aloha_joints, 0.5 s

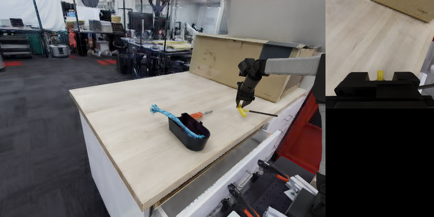R joints -23 118 103 -45 17 28, 433 -220 42, 33 -46 -83, -82 -57 -1, 18. Camera 98 558 393, 69 -55 -48, -59 -80 8
[-0.410, 2.058, 1.801, -0.786, 0.292, 0.482, 0.24]

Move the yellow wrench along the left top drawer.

[-0.400, 2.165, 1.882, -0.898, 0.434, 0.763, 0.00]
